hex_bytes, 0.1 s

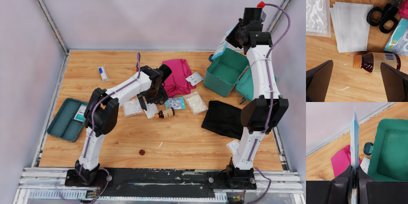R 327 671 708, 6 57 82, 82 44 -36, 4. L -8 901 506, -6 97 22, 93 -3 37, 79. Camera 979, -1 87 50, 100 1 0

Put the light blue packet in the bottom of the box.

7CC8258387D67E9806FFF7FC8047FE800800800142
